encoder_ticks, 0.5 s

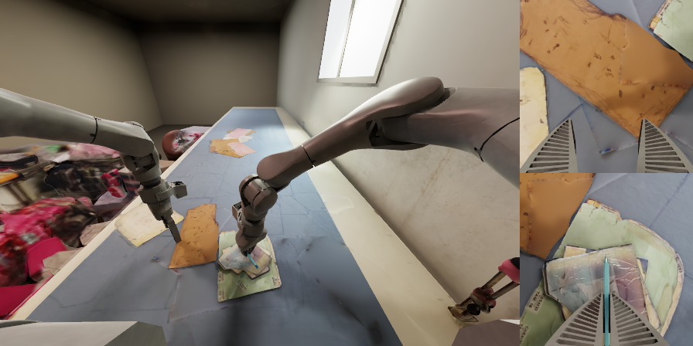R joints 33 -12 -124 -106 152 -23 -46, 261 73 41, 17 12 -98, 60 -80 0, 6. L joints -54 56 147 -98 -77 58 -25, 321 376 81, 0 -1 -100, -69 -72 0, 94. Base. Camera -121 25 611, 87 0 -50, 0 -100 0
2428,1910,636,837,3775,1788,1526,6,1439,2689,3717,930,1167,2703,1766,94,0,0,2048

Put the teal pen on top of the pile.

2438,1934,610,845,3780,1806,1552,0,1439,2689,3717,930,1167,2703,1766,96,0,0,2048
